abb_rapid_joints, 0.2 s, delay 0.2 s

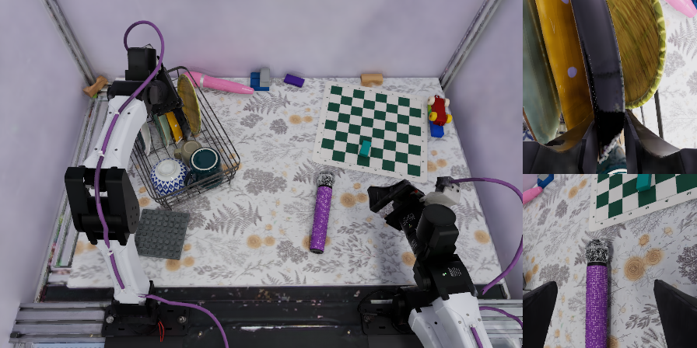R joints 6 25 20 -15 3 39, 248 -261 167, 95 6 -31, -14 -80 -59, 86. L joints -2 111 102 -37 5 -27, 512 256 189, 69 -11 -72, 24 -90 37, 18. Camera -161 46 979, 50 -1 -87, -1 -100 1
T_ROB_R: MoveAbsJ [6.1,24.6,20.2,-14.7,2.6,39.4], vmax, fine, tool0;
T_ROB_R: g_MoveTo 86.4;
T_ROB_L: MoveAbsJ [-2.2,111.3,102.5,-37.4,5.1,-27.2], vmax, fine, tool0;
T_ROB_L: g_MoveTo 17.7;

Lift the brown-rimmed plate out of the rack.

T_ROB_L: MoveAbsJ [-3.8,104.1,104.6,-43.2,5.7,-29.6], vmax, fine, tool0;
T_ROB_L: g_MoveTo 0.0;
